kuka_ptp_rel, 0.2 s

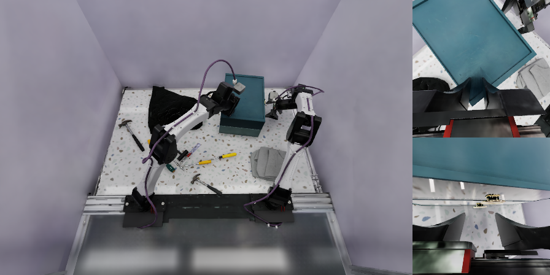R joints -19 142 125 -69 -57 -105, 515 -349 78, 31 78 -54, 94 -18 29, 78. L joints -44 131 126 -33 0 0, 439 -122 179, 56 -55 -62, -69 -72 0, 26. Camera -173 12 964, 49 0 -87, -1 -100 0

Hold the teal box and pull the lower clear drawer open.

R: PTP_REL {A1 0.19, A2 0.71, A3 -0.40, A4 1.14, A5 -1.13, A6 0.39}
R: GRIP(77.3)
L: PTP_REL {A1 0.02, A2 0.12, A3 -0.32, A4 0.54, A5 0.09, A6 0.09}
L: GRIP(25.4)
